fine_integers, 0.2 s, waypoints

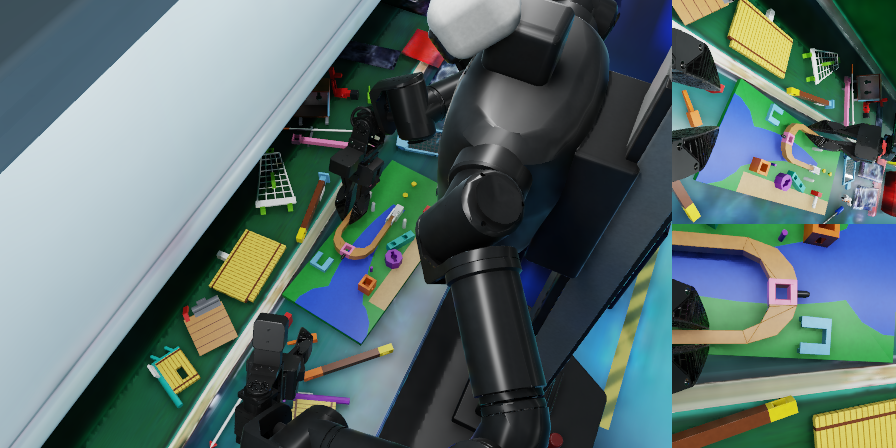R 299 -33 38, 3 37 -93, 100 -5 1, 12. L 233 324 190, 25 -78 -57, -95 -31 0, 30. Camera -68 731 1265, 26 -50 -83, -89 -46 0
29894,-3350,3788,-20719,-19661,-4053,1202,23346,32397,18969,19283,-14049,10060,3034

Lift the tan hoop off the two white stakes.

29802,-3172,2788,-20780,-19683,-3866,0,23361,32347,18911,19331,-14177,9943,2980
